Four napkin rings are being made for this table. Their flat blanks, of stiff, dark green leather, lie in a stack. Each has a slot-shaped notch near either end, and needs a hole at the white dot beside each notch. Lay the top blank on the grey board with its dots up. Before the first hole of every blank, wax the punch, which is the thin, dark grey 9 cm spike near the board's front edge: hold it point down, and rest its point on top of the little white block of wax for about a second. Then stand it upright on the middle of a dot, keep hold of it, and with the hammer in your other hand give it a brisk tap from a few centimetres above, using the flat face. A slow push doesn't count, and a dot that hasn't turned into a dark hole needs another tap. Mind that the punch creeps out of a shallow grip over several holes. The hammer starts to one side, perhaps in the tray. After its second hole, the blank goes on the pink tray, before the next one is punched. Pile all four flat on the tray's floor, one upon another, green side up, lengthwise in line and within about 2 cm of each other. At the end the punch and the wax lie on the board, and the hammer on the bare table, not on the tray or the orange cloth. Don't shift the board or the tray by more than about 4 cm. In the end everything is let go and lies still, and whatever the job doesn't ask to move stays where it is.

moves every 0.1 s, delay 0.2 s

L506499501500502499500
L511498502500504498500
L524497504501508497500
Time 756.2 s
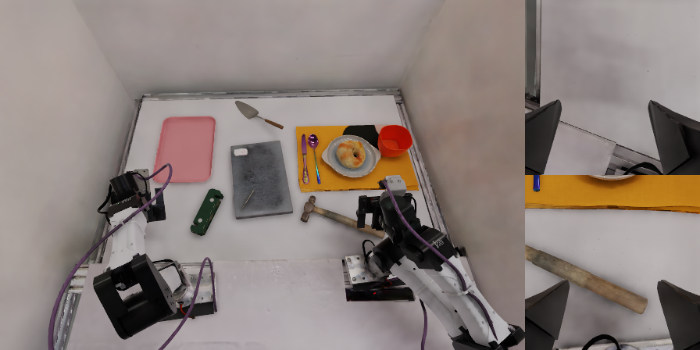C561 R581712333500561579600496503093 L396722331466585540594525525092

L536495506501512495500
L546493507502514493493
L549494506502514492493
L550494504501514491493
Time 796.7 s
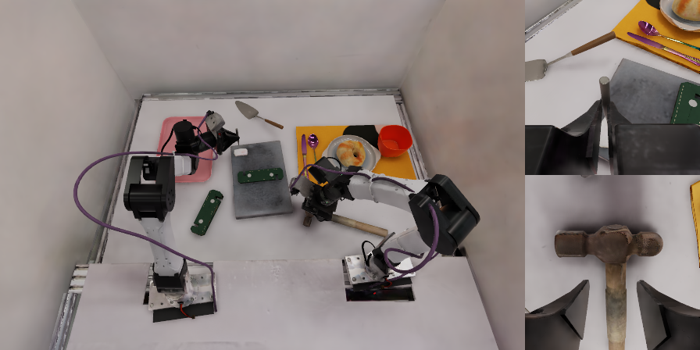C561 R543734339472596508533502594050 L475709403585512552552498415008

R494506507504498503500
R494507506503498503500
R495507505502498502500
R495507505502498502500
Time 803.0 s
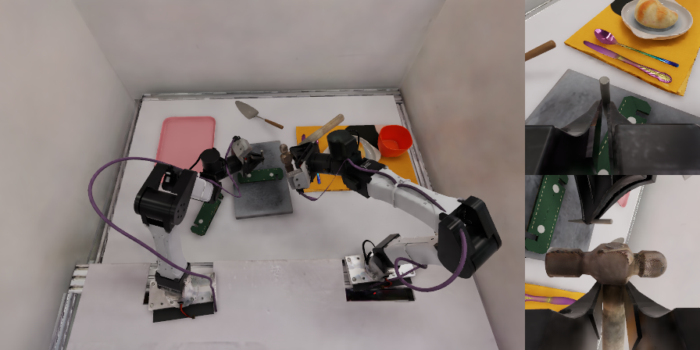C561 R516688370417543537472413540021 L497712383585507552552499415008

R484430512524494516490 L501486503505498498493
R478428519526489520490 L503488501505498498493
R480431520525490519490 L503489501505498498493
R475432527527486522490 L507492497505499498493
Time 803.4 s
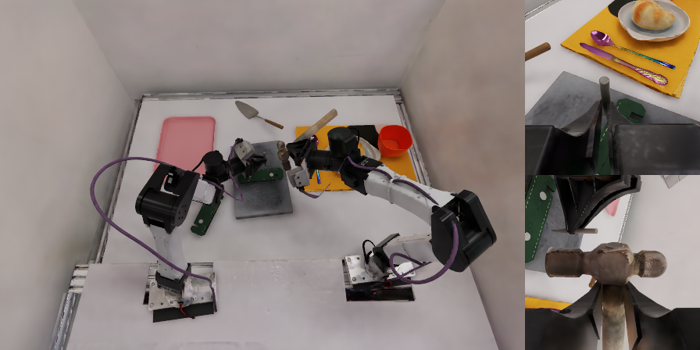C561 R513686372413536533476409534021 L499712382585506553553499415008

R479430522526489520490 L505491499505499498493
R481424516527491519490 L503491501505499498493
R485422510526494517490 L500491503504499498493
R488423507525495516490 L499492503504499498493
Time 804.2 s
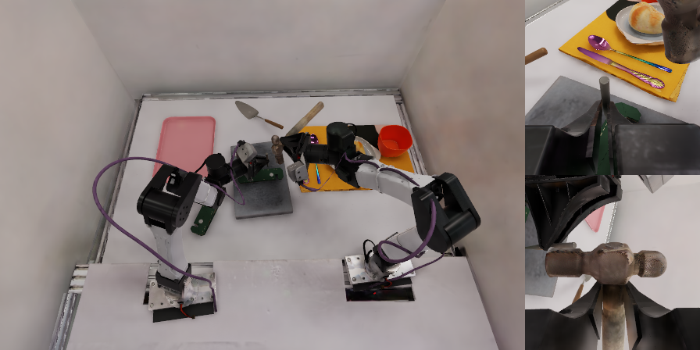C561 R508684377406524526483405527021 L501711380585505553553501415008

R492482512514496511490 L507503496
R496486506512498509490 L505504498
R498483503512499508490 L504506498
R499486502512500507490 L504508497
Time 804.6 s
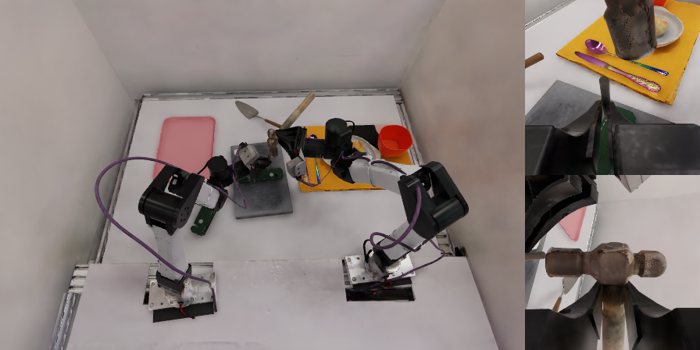C561 R504681381403513521490402518021 L503710379585502553553503415008

R501493502509501506490 L503510497
R502496502507501505490 L502510499
R502498502507501504490 L502510499
R502497501507501504490 L502511499
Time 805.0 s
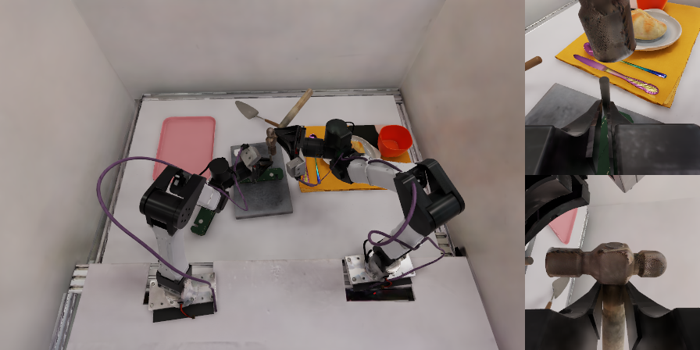C561 R503680381403510520493401514021 L504710378585501553553503415008

R503498501507502504490 L502511498
R503497502507502504490 L502512498
R503495502507502504490 L501511499
R502492502507502504490 L501510500
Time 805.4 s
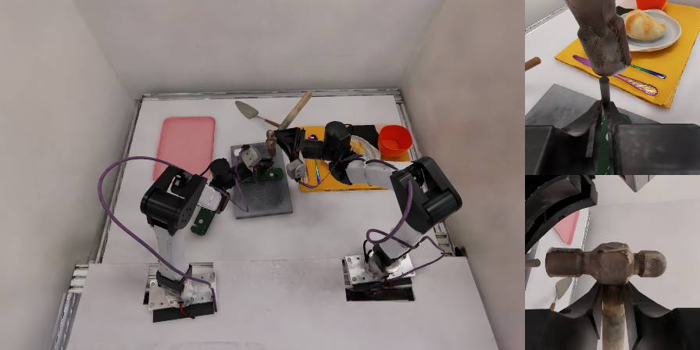C561 R503683381402510520493401514021 L505710378585501553553504415008

R502490502507502504490 L500510500
R503490502507502504490 L500510500
R503491502507502504490 L500509500
R502491502506502504490 L500505500
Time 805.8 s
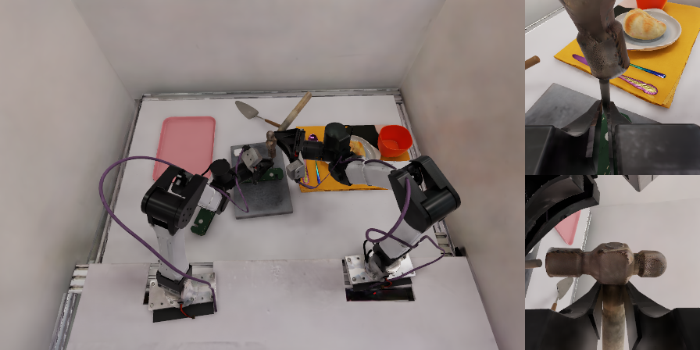C561 R503683381402510520493401514021 L505711377585502553553503415008

R502491503506502503490
R501490504505502503490
R501490503504502502490
R501494503503501502490
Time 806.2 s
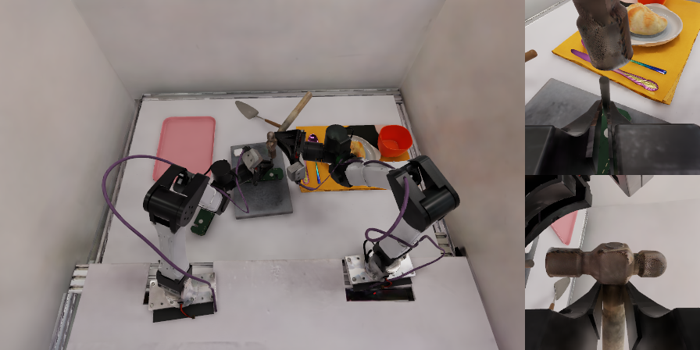C561 R503683381402507520495401511021 L505713377585503553553503415008

R501497502
hold
hold
R500502500
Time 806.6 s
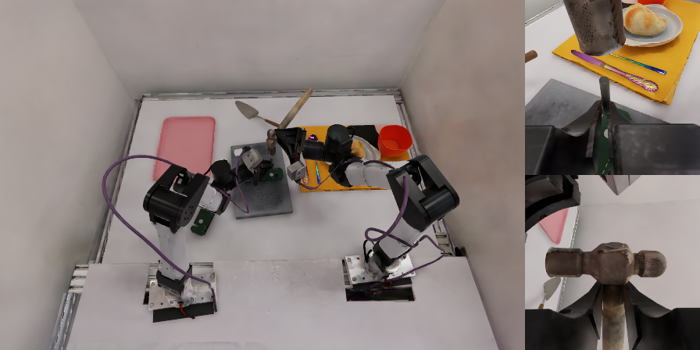C561 R503680381402504521497400507021 L505713377585503553553503415008

R500502500
R500502500
R500502500
R500502500
R500502500
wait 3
R499505500 L499505501499500501493
R499509501 L498510502498500501493
R499509501 L498510502
R499509501501500500490 L498510502497500501493
R499505500503500501490 L498505503
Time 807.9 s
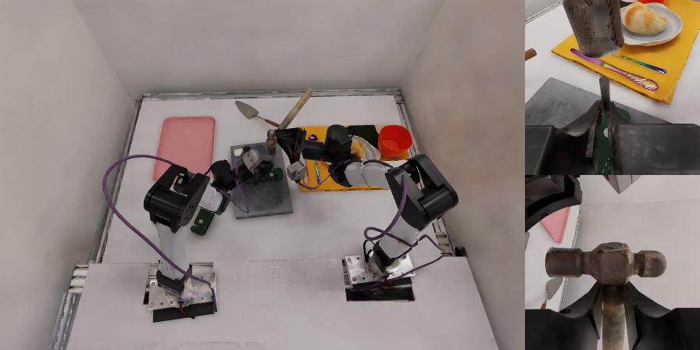C561 R503683382402505521497400508021 L505714377585504553553502415008

R498502500504500502490 L498504503
R498501500505500502490 L498505503
R498500500505500502490 L498505503499499501493
R498501500505500503490 L498503503
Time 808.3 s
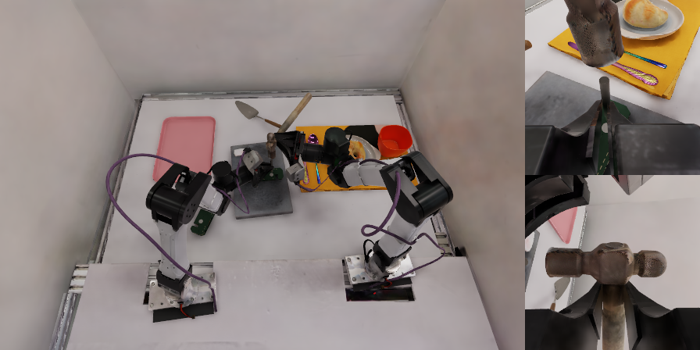C561 R503687382402506521496401510021 L505717377585505553553500415008

R497500500505500503490 L498502503
R498498499505500502490 L498502503
R498495498504500502490 L498501503
R498491497504500502490 L499500503
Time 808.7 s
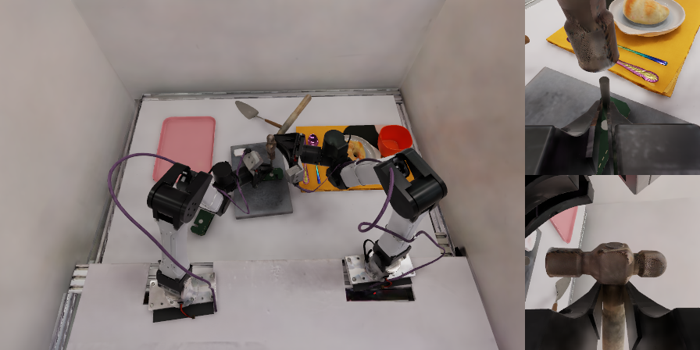C561 R503689383402505521496400509021 L505718377584506553553500415008

R498491497504500502490 L499498503
R498492497504500502490 L499499503
R498492497503499501490 L499499502
R498493498503499501490 L499498502
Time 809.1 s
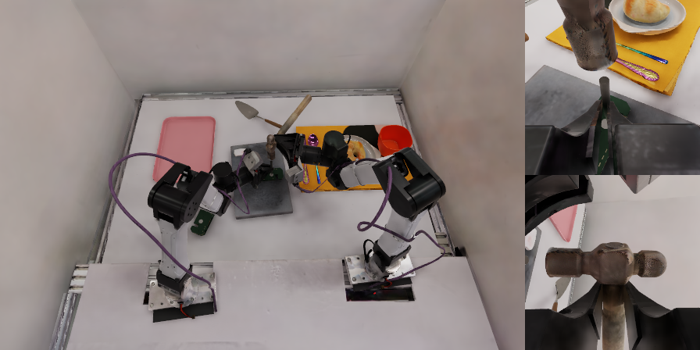C561 R503690383403505522497400508021 L505719377584507553554499416008

R499494499 L499498502
R499494499 L499498502
R499494499 L499498502
R499495499 L499498502
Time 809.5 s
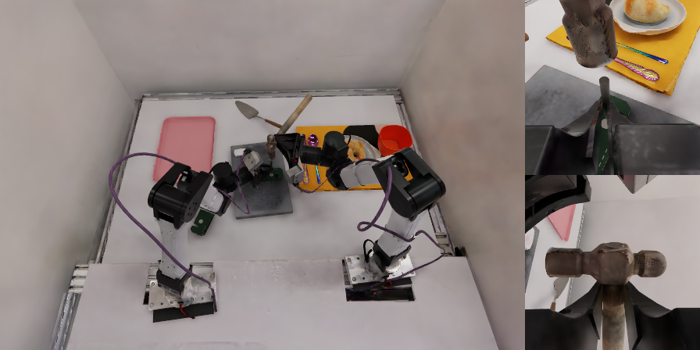C561 R503689383403504522498400507021 L505719377584507554554500416008

R499496499 L499498502
R499496500 L499498502
R499496500 L500498502
R499496500 L500498501
R500496500
R500496500
R500496500
R500496500
R500496500
R500496500
R500497500
R499498500
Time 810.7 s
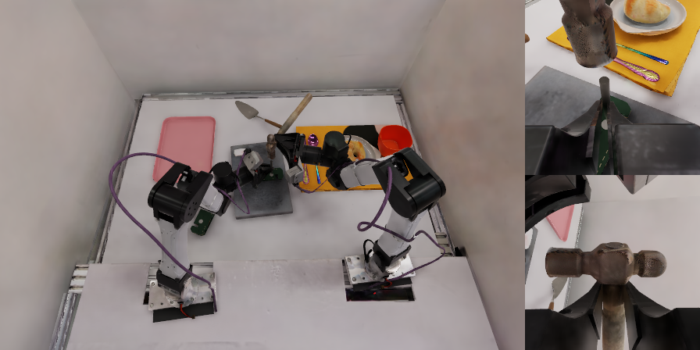C561 R503689383403504522498400506021 L505719377584506554554500416008

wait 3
R498500500 L499502501499500500493
R498500499 L499505501498500500493
R498500499 L499507501
L499510499497501501493
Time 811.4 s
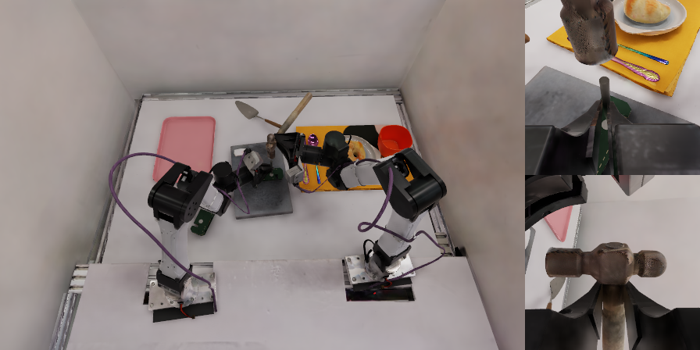C561 R503688382402503522498400506021 L505718377584506554554500416008

L499512499496501501493
L499514498496501501493
L499513497496501501493
L500513496496501501493
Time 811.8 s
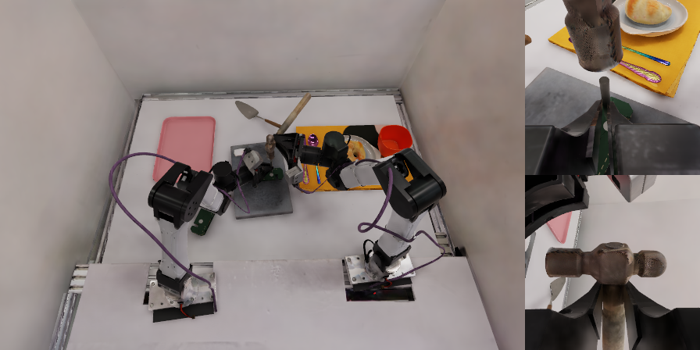C561 R502688382402503521498400506021 L505718378584506554554500416008

R500495501 L500510496497501501493
R500489501499501500490 L500510497497501501493
R500504501500501501490 L500510497497501501493
R501520500502500501490 L500510497497501501493
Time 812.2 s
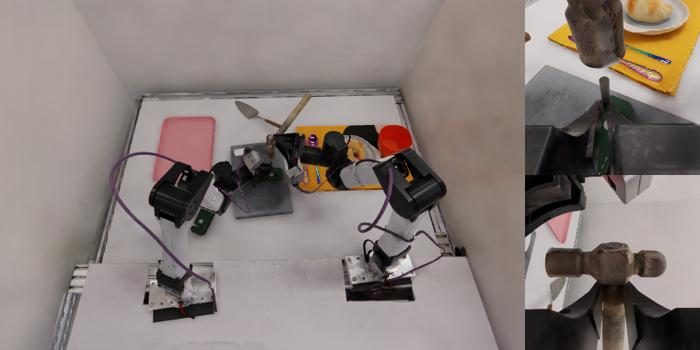C561 R502688382402504521498400506021 L505719378584507554554500416008

R501539499503500502490 L500509497497501501493
R501557498502500501490 L500506497
R503562495 L500504497
R504553493500500500490 L500504497
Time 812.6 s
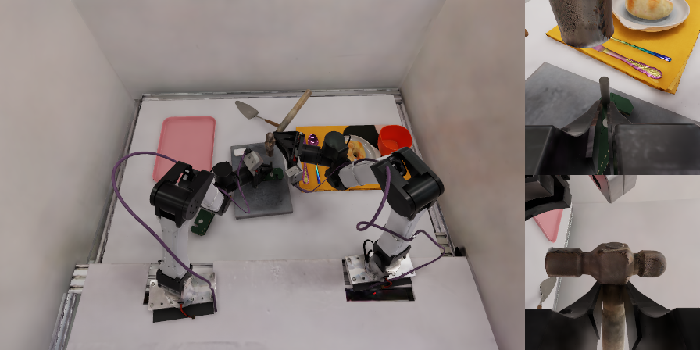C561 R502688383402499522501400501021 L504721378584508554554499416008

R503514494501500501490 L500500497
R503498494496500498490 L500496498
R503484495492500496490 L500492498
R503484495493500496490 L500492498
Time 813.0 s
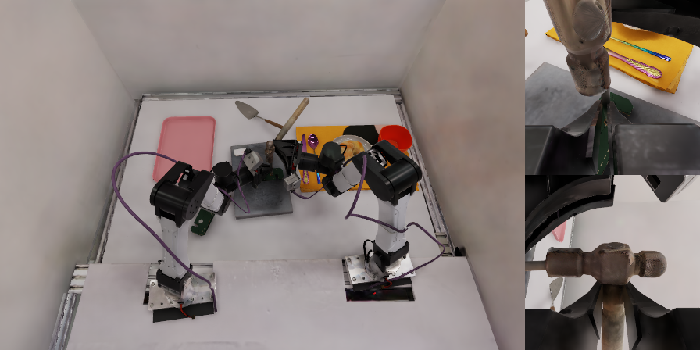C561 R502696383402497522502400498021 L504721378584508554554499416008

R502475497494500497490 L500492498
R500477500492500496490 L500492498
R499482502490500495490 L500492498
R499470501491500496490 L500477498
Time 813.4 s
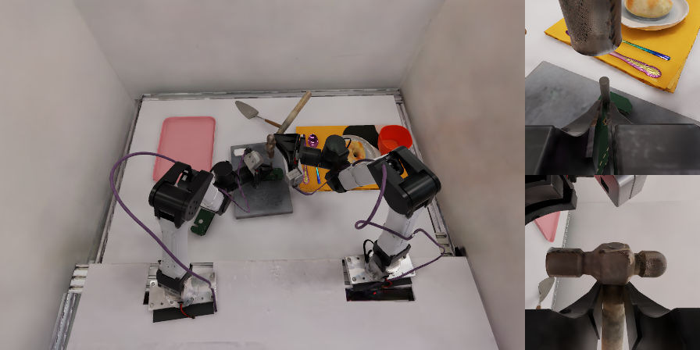C561 R503686382402498522502400499021 L504721378584509553554498416008

R500460501493500497490 L500462498
R500470501493500497490 L500460499
R499482501494500497490 L500465500
R492498501493500496490 L499476501502500499493
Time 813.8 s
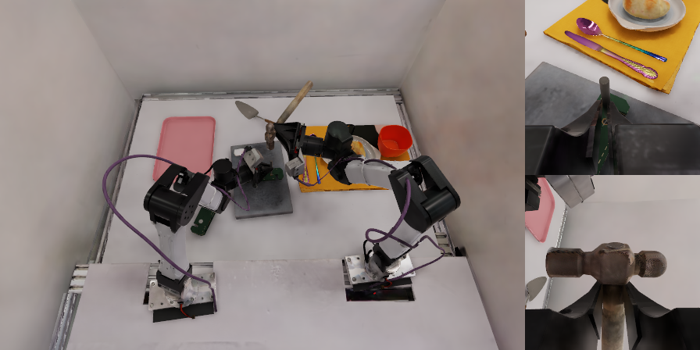C561 R502672382402500522500400501021 L504716377584510553553497415008

R483509502491500495490 L498480501502500499493
R470512501492500495490 L488478502504500499493
R461511502495500497490 L480475503506499498493
R456515505496501497490 L469480503507499498493
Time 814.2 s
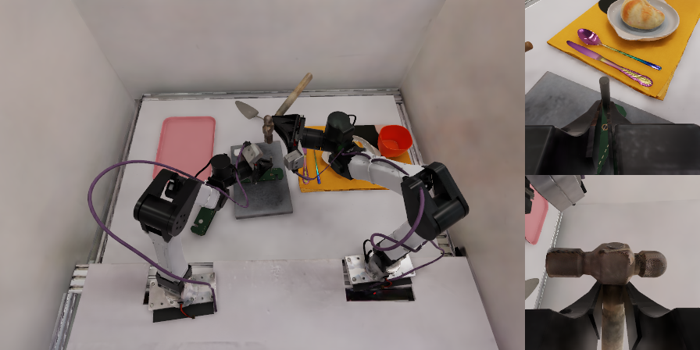C561 R500666382402502521499400503021 L504711377585511552553497415008

R455524509495502496490 L463489500507500498493
R466534511494504496490 L462497496506501499493
R477535512495504496490 L467496496508502499493
R488530511497504497490 L479492496508503499493
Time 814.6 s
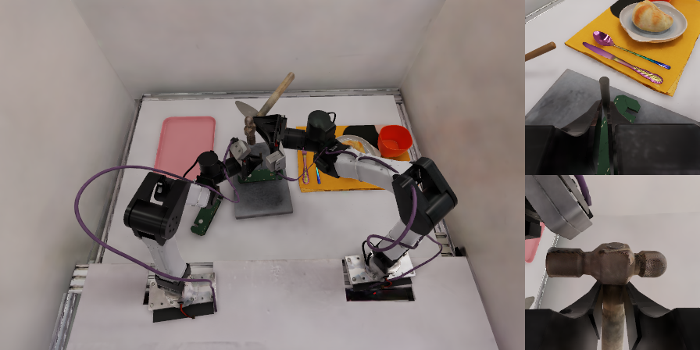C561 R486665379402503518498400504021 L494708379583508555555498417008

R494527511498503499490 L488494495508503499493
R496525509 L493498495507503499493
R497525507 L495502494506503499493
R497525505 L496504496504502500493
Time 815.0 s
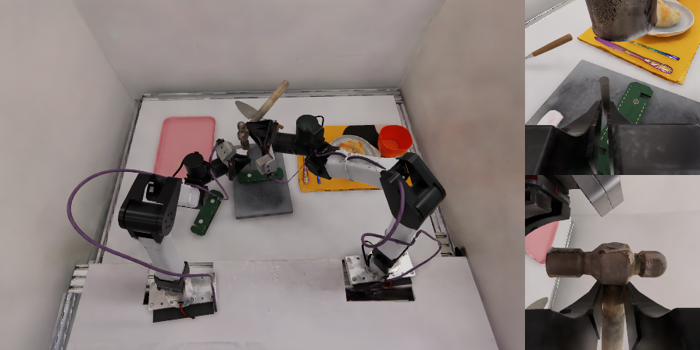C561 R482671381402507521495400507021 L485708379583506555555500417008

R498526503 L496507497503500500493
R499527502 L498508497
R500529501 L499511497
R500530501498500498490 L499512498
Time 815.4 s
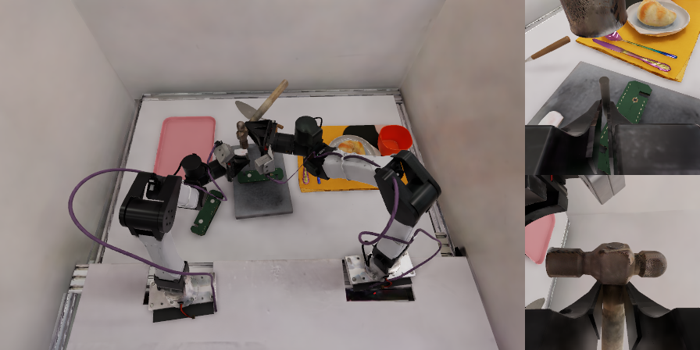C561 R482672382402504521497400505021 L485708378585504553553502415008

R500529501497501498490 L499510498
R499527501497501498490 L499508498
R499525501497500498490 L499505498
R499524501498500498490 L499504498
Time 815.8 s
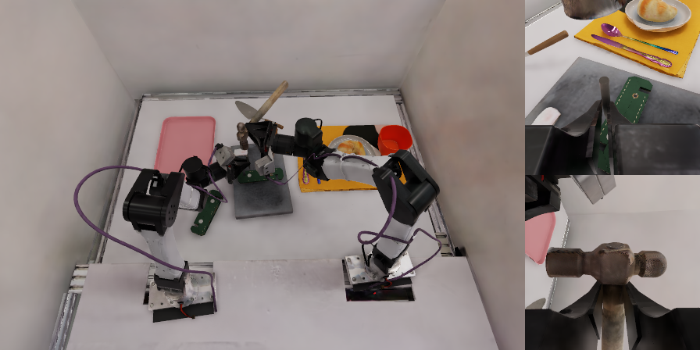C561 R482673382402504521497400505021 L485711378585504553553502415008

R499525501497500498490 L499502498
R500524501497500498490 L499502498
R500516500 L499503498
R500504500 L499503498
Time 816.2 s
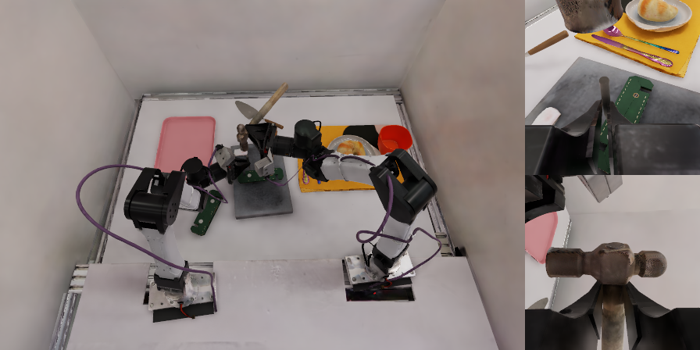C561 R482677382403505522496400506021 L485712378585503553553503415008

R500494500 L499503498
R500492500
R500494500
R500495500
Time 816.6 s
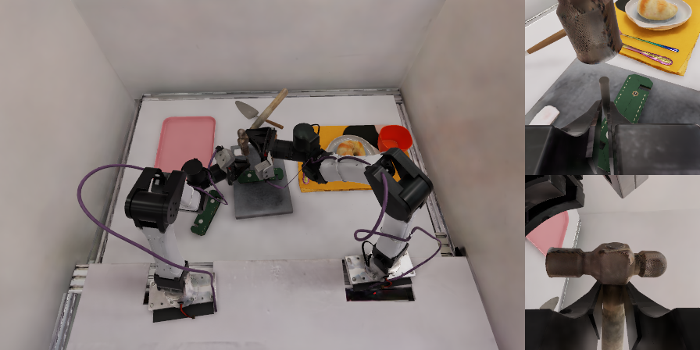C561 R482681382403507522494400508021 L485713378585503553553503415008

R500496500
R500497500
R500496500
R500497500
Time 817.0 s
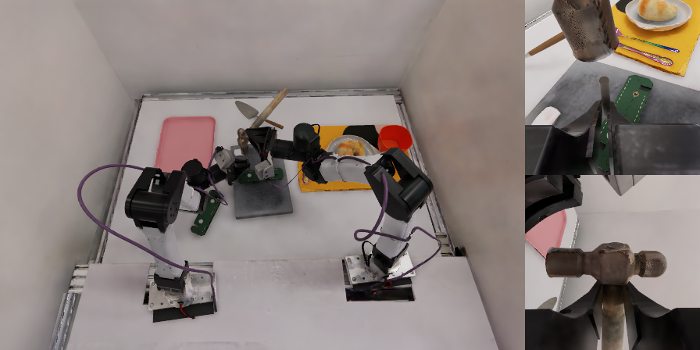C561 R482681382403507522495400507021 L485712378585503553553504415008

R500497500
R500497500
R500497500
R500497500
R500497500
R500497500
R500502500 L498505500498500500493
R499507499501500501490 L496511499497500501493
R499511499 L496512499496500501493
R499515499 L497511499496500501493
R499521499501500500490 L499508498
R499527499 L500507498
R499533499 L500507498
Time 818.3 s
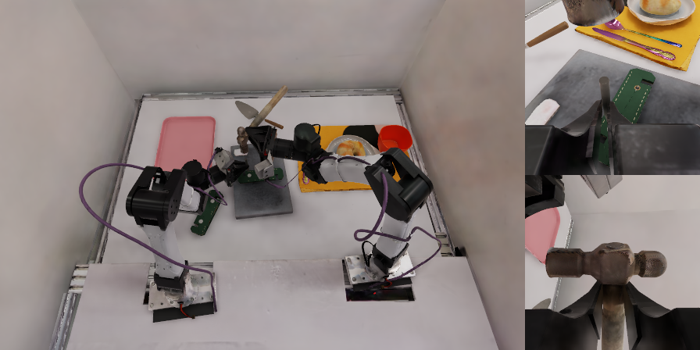C561 R481678382402503522498400504021 L483715378584505554554502416008

R499533499498500498490 L501506498498501500493
R499532499 L501505499
R500528499 L500503499
R500524499
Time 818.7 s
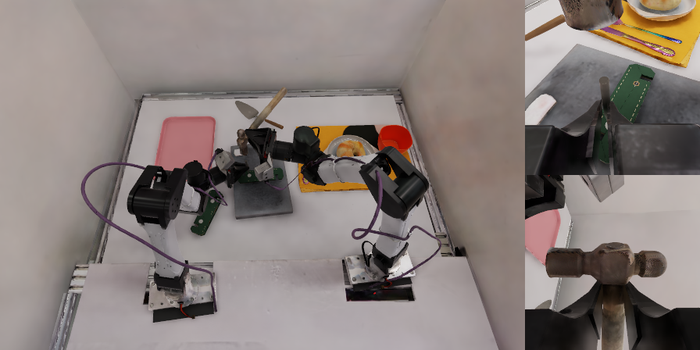C561 R481681382402502521498400504021 L483718377584506554554500416008

R501521499 L501498500
R500520499 L501497500
R500521499 L501497500
R500522499498501498490 L501497500
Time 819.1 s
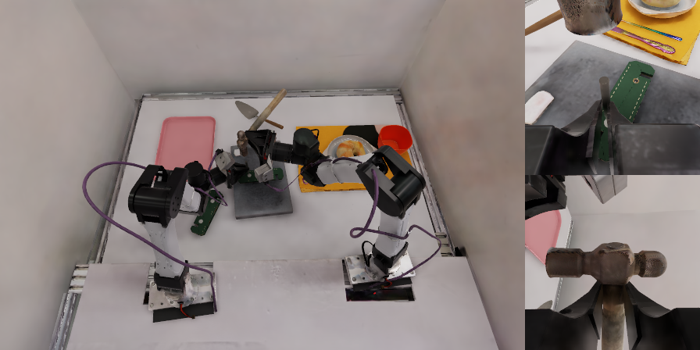C561 R481682382402502521499400503021 L483719377584507554554500416008

R501521499498501497490 L501497500
R501515500 L501497500
R501505500 L501497500
R500497501 L501498500
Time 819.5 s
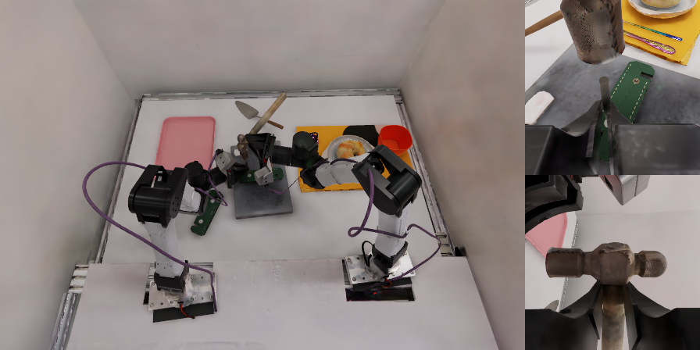C561 R481687381402504521497400505021 L483719377584507554554500416008

R500497501 L500498500
R500496500
R500497500
R500497500
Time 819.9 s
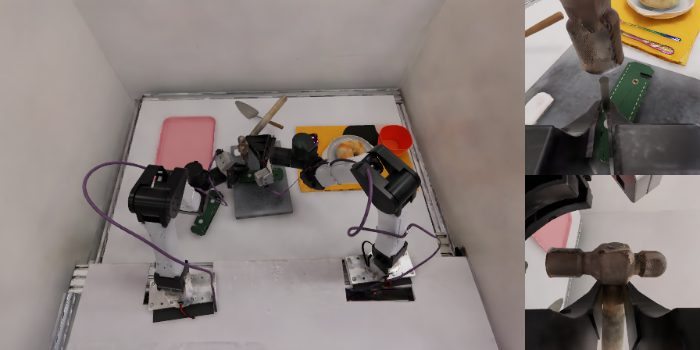C561 R481689381403505522497400506021 L483719377584506553553500415008

R500497500
R500497500
R500497500
R500497500
R500497500
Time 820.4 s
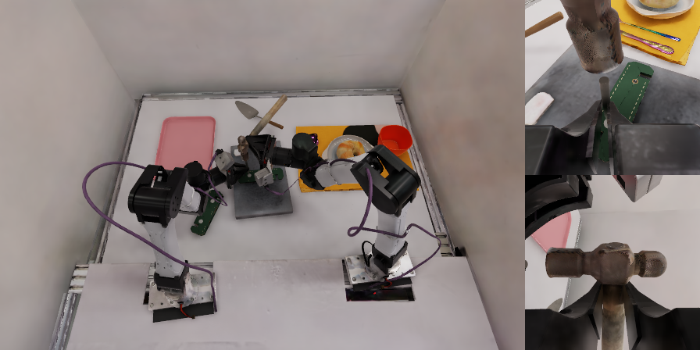C561 R481689381403505522496400505021 L483719377584506553553500415008

R500497500 L501501500499500500493
R500497501 L501504500
R500497501 L501506500498500500493
R500497501 L501508500497500501493
R500497501 L501510499497500501493
R500497501 L501511499496500501493
R500497501 L500511499496500501493
R500497501 L500510500497500500493
R499490501499500500490 L500509500497500500493
R499483501 L501508500
R499498500500500501490 L501504500
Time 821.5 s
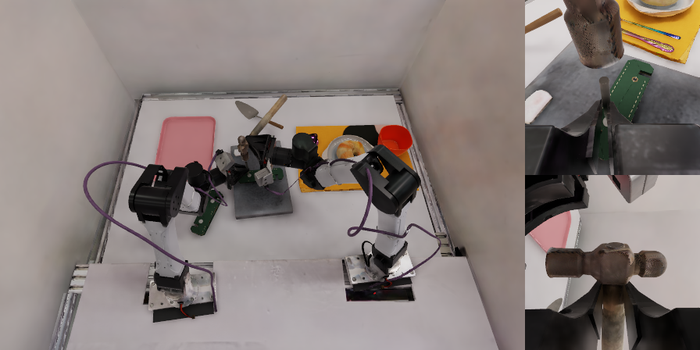C561 R481689381403505522496400505021 L483720377584507553553499415008

R501511499502500503490 L501504500
R502526498504500504490 L501504500
R503543498504500504490 L501503500
R504555497501500502490 L500504500
